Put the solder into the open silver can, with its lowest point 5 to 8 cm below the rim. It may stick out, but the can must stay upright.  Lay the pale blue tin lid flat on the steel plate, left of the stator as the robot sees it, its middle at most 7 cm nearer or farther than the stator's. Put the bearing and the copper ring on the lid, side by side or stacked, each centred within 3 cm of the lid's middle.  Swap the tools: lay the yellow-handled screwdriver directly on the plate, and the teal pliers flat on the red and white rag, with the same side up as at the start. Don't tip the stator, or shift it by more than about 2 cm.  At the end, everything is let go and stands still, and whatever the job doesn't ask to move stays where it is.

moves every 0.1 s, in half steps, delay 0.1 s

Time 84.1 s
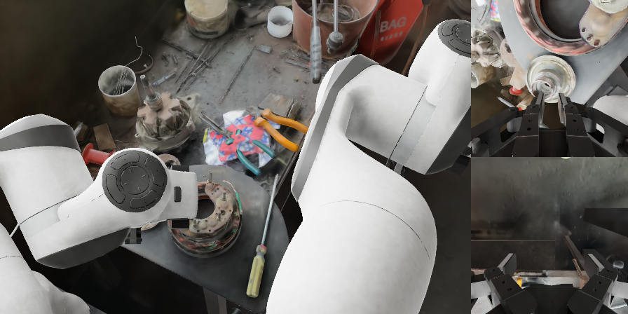C561 R566701353500600500455500411085e507608252 L457708341482593532502533406019e366638259

hold
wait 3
L495476513
L491454524
L483428558
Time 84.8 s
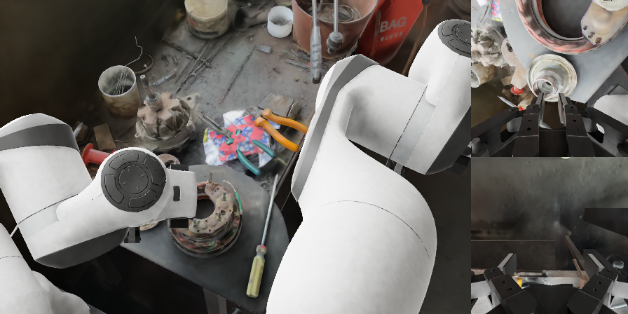C561 R566701353500600500455500411085e507608252 L456706341481593533501533406019e366639259

L473410591
L470410622489502494517
L470416637479506492517
L480432650461514487540
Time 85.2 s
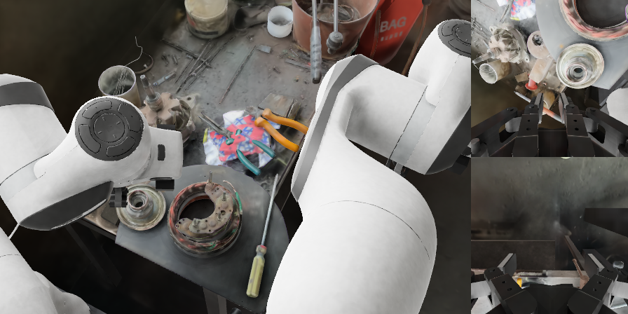C561 R566701353500600500455500411085e507608252 L452694353485593532500533405025e368637259

L496446660450520483535
L507460655448520482540
L515470649450518483539
L526486605465512490531
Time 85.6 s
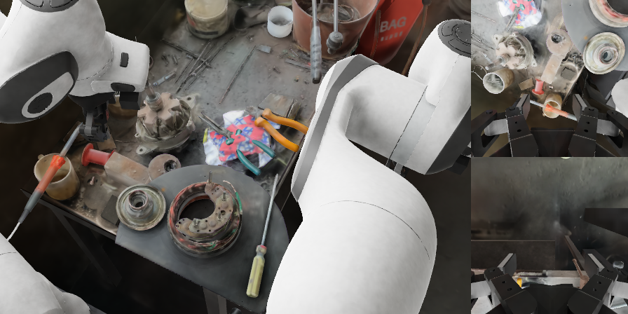C561 R566701353500600500455500411085e507608252 L447684373497599513492513401058e375625269

L530494561477506497522
L531498525487504501514
L529496506492502502506
L522496499
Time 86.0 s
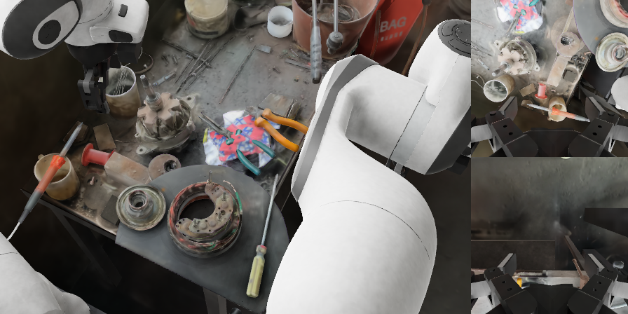C561 R566701353500600500455500411085e507608252 L447684383500600502489502401085e383617281

L519496498
L515498500
L510500502
L506502504
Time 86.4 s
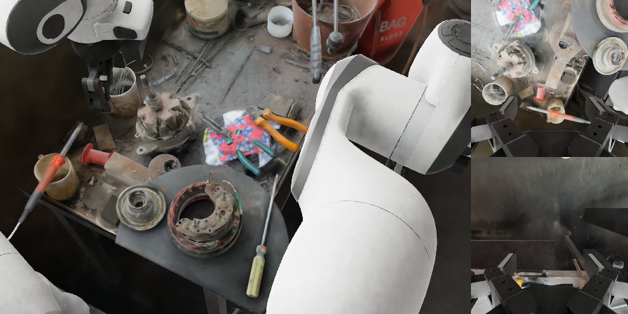C561 R566701353500600500455500411085e507608252 L449683383501600500489500401085e384616283

L503502503
hold
hold
hold
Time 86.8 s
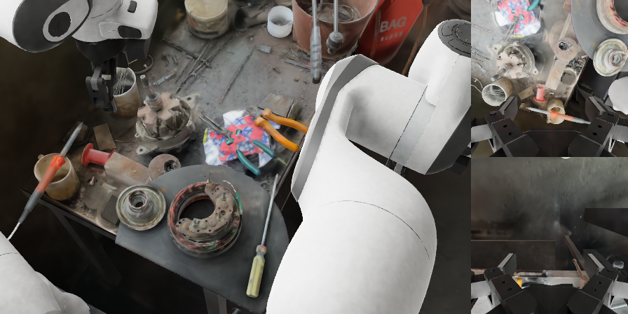C561 R566701353500600500455500411085e507608252 L450683383500600500489500401085e385615284

hold
hold
hold
hold
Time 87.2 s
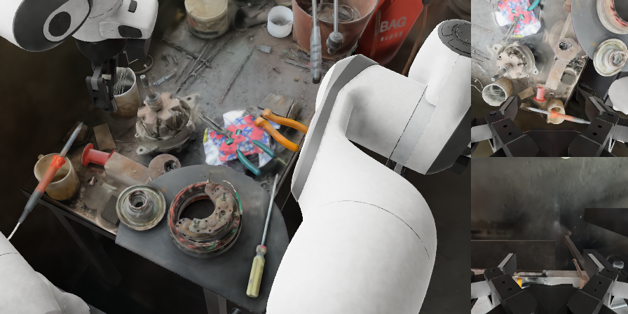C561 R566701353500600500455500411085e507608252 L450683383500600500489500401085e385615284

hold
hold
hold
hold
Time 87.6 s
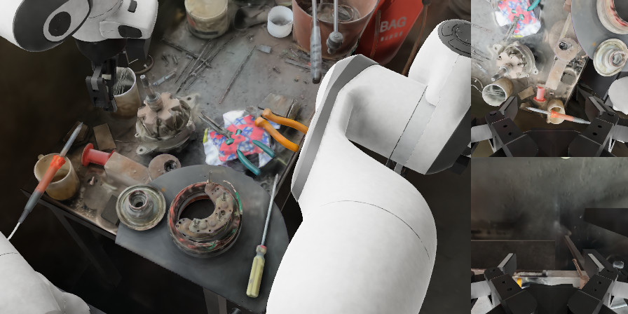C561 R566701353500600500455500411085e507608252 L450683383500600500489500401085e385615284

hold
hold
hold
hold
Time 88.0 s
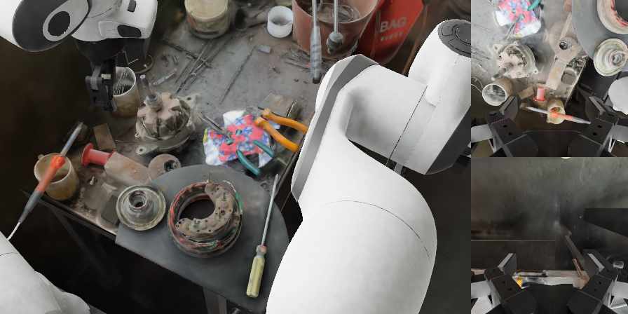C561 R566701353500600500455500411085e507608252 L450683384500600500489500401085e385615284

hold
hold
hold
L499504498
done
